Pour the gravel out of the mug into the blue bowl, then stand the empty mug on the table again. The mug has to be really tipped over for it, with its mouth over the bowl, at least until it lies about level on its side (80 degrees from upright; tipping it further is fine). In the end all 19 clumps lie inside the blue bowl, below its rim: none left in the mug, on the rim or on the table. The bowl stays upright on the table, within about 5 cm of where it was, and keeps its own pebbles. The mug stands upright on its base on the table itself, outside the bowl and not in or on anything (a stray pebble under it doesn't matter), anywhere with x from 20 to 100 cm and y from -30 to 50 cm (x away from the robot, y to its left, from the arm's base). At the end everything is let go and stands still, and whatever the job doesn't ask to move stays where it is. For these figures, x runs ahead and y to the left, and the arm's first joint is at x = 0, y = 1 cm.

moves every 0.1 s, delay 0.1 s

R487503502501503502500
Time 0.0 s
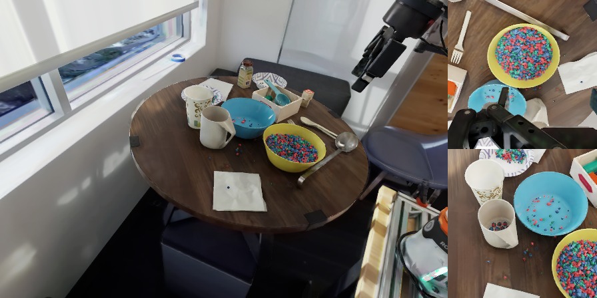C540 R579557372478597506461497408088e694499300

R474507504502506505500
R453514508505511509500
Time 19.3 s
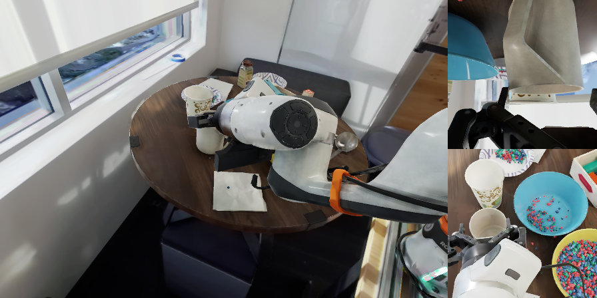C540 R504595390466554577408498461088e607523272

R522445477498500496500
R521457483497500495500
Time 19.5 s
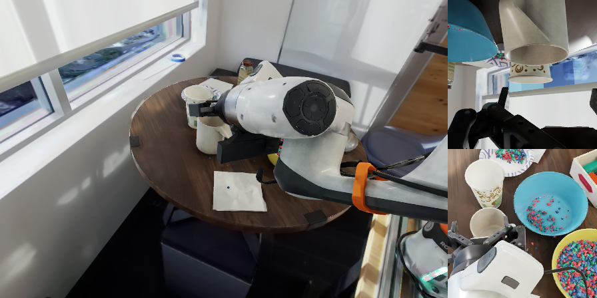C540 R505584385465553578408497461088e614520269

R518477492497500495500
R515491499498500495500
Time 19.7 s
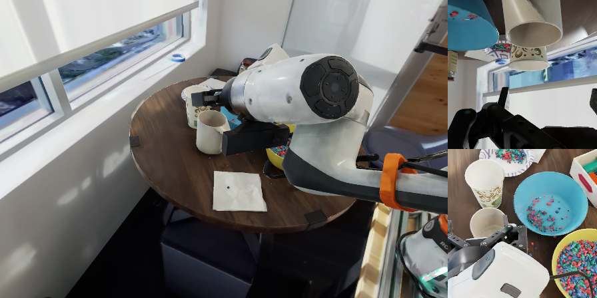C540 R507577382466553577408496461088e620517268

R513499502499499495500
R512502503499499495500
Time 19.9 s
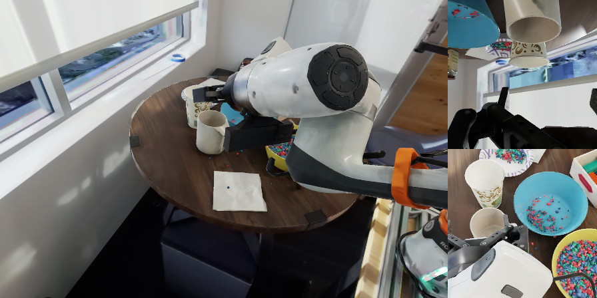C540 R507575381466554577408496462088e621515268

R511501503499499495500
R510500502499499495500
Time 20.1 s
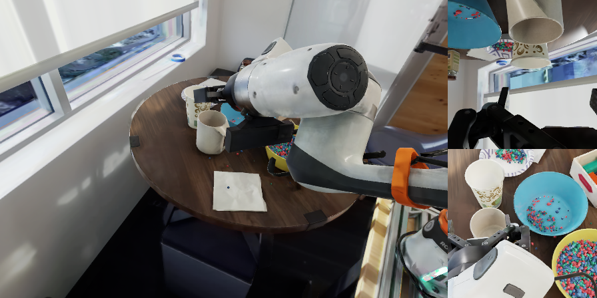C540 R508576382466554577408497462088e622515268

R508500501499499496500
R506500499499499497500
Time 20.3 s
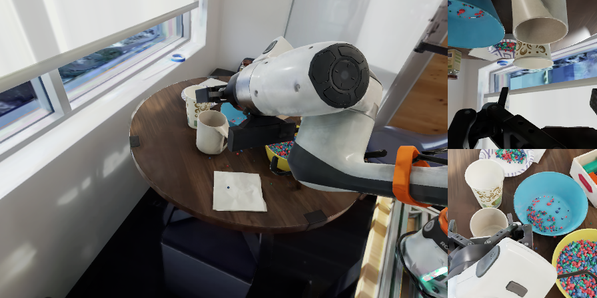C540 R509576382467555577408499461088e622515268

R503500499
hold
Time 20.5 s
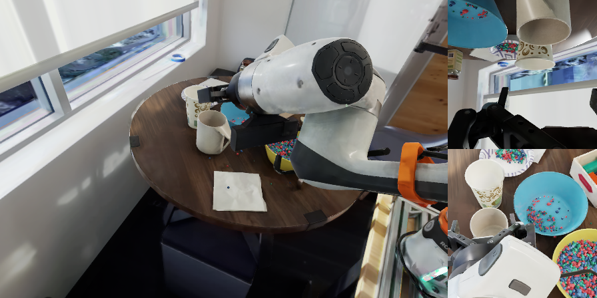C540 R510576382467556576408500461088e623514269

hold
hold
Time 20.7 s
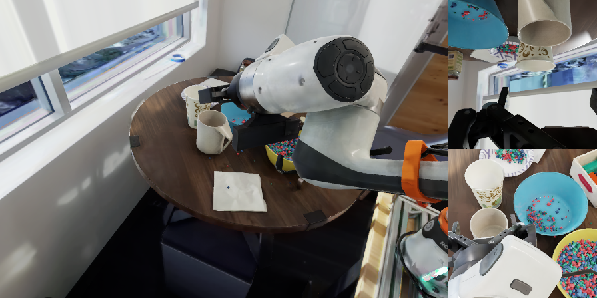C540 R510576382467557576408500460088e623513269

hold
hold
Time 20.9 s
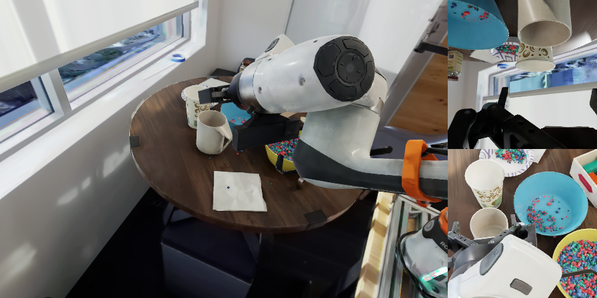C540 R510576382467557576408500460088e623513270

hold
hold
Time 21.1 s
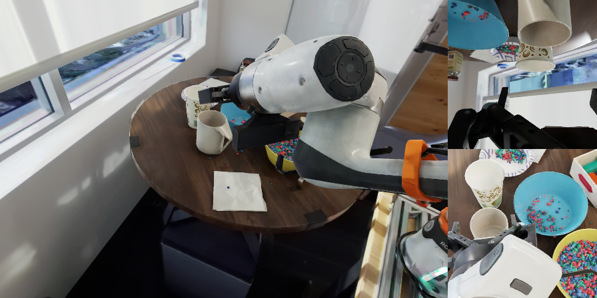C540 R510576382467557576408500460088e623513270

hold
hold
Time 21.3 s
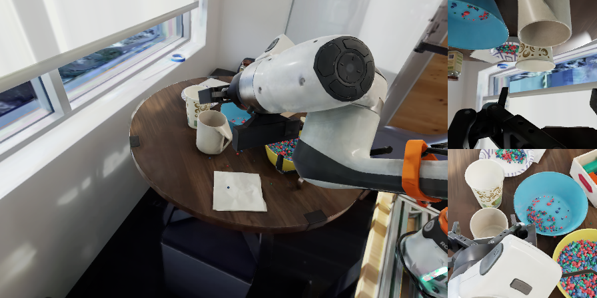C540 R510576382467557576408500460088e623513270

hold
hold
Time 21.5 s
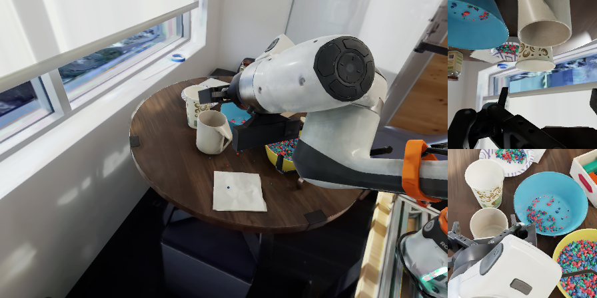C540 R510576382467557576408500460088e623513270

hold
hold
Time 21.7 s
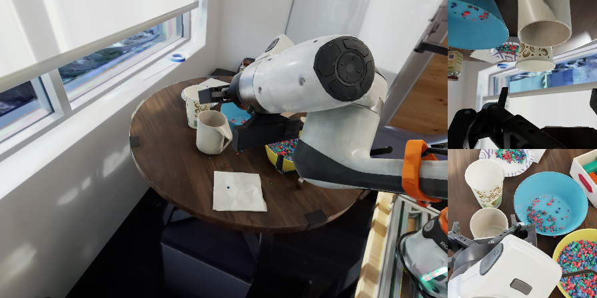C540 R510576382467557576408500460088e623513270

hold
hold
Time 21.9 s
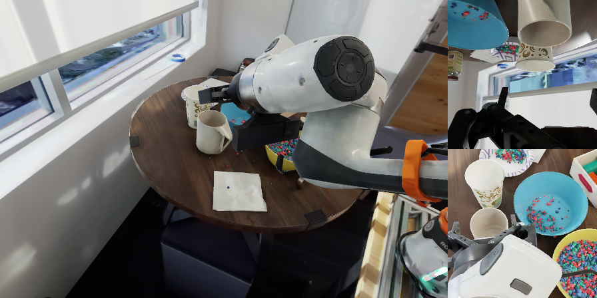C540 R510576382467557576408500460088e623513270

done
